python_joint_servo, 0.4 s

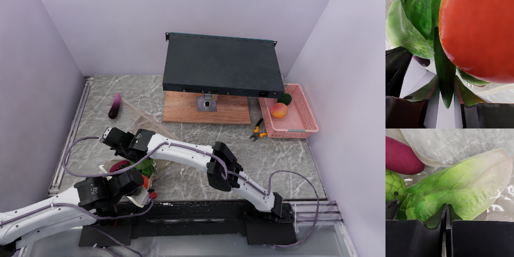R joints 71 139 130 -51 13 -1, 219 212 92, 38 39 -84, 89 -41 21, 0. L joints -64 33 23 -55 -30 64, 155 243 88, 61 -11 -78, -66 48 -58, 17. Camera -122 8 855, 52 -3 -86, -2 -100 2
right.servo_j([1.239, 2.428, 2.277, -0.899, 0.231, -0.016])
right.gripper.move(0.000)
left.servo_j([-1.110, 0.576, 0.399, -0.963, -0.524, 1.123])
left.gripper.move(0.017)

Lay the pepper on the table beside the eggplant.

right.servo_j([1.228, 2.436, 2.262, -0.887, 0.240, -0.017])
left.servo_j([-1.067, 0.507, 0.441, -1.050, -0.501, 1.166])
left.gripper.move(0.000)
